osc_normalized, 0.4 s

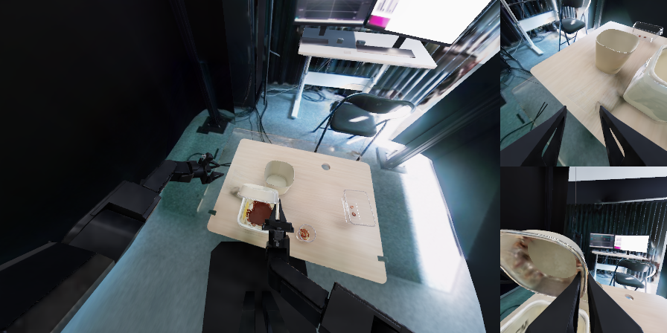R 379 -61 260, 94 -6 33, -10 -99 10, 9. L 567 181 156, 35 -74 -57, -90 -43 0, 51. Base. Camera 219 27 775, 51 1 -86, 0 -100 -2

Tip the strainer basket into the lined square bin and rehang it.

[-0.065, 0.019, 0.010, -0.033, -0.145, -0.001, 1.00, 0.000, 0.000, 0.000, 0.000, 0.000, 0.000, -0.01, 0.000, 0.000, 0.000]
